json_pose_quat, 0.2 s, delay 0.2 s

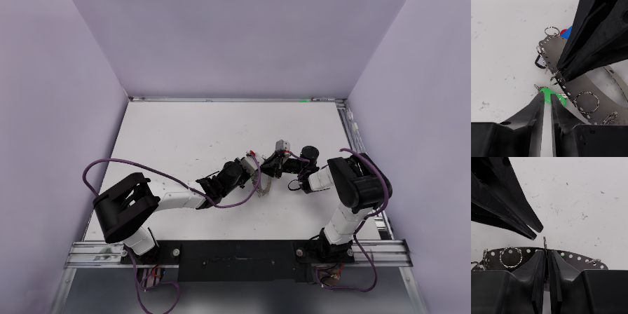R 298 -83 101, 18 98 -6, 98 -18 -6, 2. L 288 -41 105, 71 -59 -39, -69 -69 -20, 9. Camera -110 11 854, 52 -1 -86, -1 -100 0
{"right": {"position": [0.298, -0.083, 0.101], "rotation": [0.455, -0.571, -0.450, -0.514], "gripper": 0.002}, "left": {"position": [0.288, -0.041, 0.105], "rotation": [0.130, 0.746, -0.370, 0.538], "gripper": 0.009}}

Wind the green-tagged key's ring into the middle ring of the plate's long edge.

{"right": {"position": [0.293, -0.115, 0.123], "rotation": [0.453, -0.575, -0.448, -0.514], "gripper": 0.000}, "left": {"position": [0.295, -0.026, 0.105], "rotation": [0.125, 0.823, -0.289, 0.472], "gripper": 0.017}}
